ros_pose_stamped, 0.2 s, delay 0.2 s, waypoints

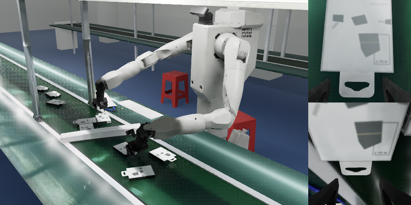R 703 -433 43, -1 -24 -97, 100 -3 0, 55. L 642 230 18, 17 -51 -85, -94 -33 1, 69. Camera 1061 1696 879, -33 -88 -34, -94 35 0
right_pose: {position: {x: 0.7026, y: -0.4334, z: 0.0429}, orientation: {x: 0.711, y: 0.693, z: -0.086, w: 0.085}}
right_gripper: {position: 0.0553}
left_pose: {position: {x: 0.6419, y: 0.2300, z: 0.0183}, orientation: {x: 0.785, y: -0.554, z: 0.225, w: 0.164}}
left_gripper: {position: 0.0694}

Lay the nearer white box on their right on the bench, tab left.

right_pose: {position: {x: 0.6988, y: -0.4339, z: 0.0235}, orientation: {x: 0.711, y: 0.693, z: -0.089, w: 0.080}}
right_gripper: {position: 0.0551}
left_pose: {position: {x: 0.6422, y: 0.2291, z: 0.0310}, orientation: {x: 0.785, y: -0.553, z: 0.226, w: 0.164}}
left_gripper: {position: 0.0705}
